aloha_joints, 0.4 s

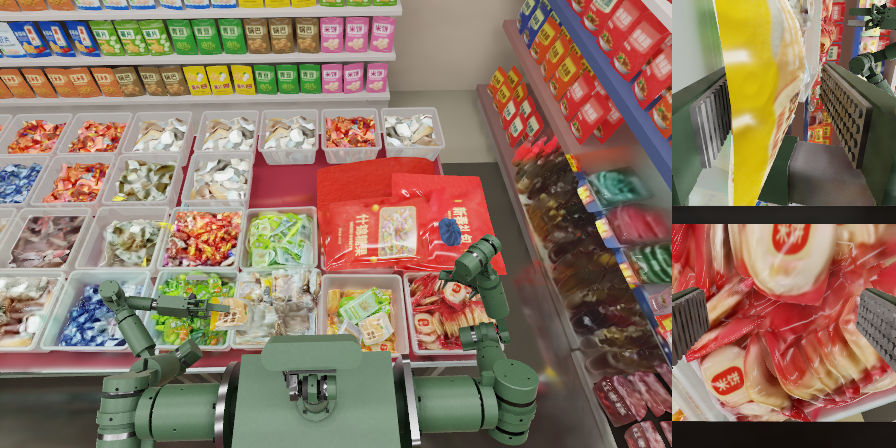R joints 143 -76 69 103 41 -142 -117, 383 -455 216, 5 -2 -100, -43 -90 0, 82. L joints -110 -85 53 -81 -70 131 0, 353 330 168, -3 -96 -26, -2 -26 97, 45. Camera -114 -35 1403, 55 -1 -83, -3 -100 0
[-1.917, -1.488, 0.923, -1.417, -1.225, 2.284, 0.007, 0.52, 2.498, -1.322, 1.205, 1.798, 0.718, -2.487, -2.043, 0.97]

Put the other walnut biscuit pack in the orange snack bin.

[-1.922, -1.486, 0.915, -1.406, -1.239, 2.290, 0.003, 0.41, 2.498, -1.322, 1.205, 1.798, 0.718, -2.487, -2.043, 1.00]
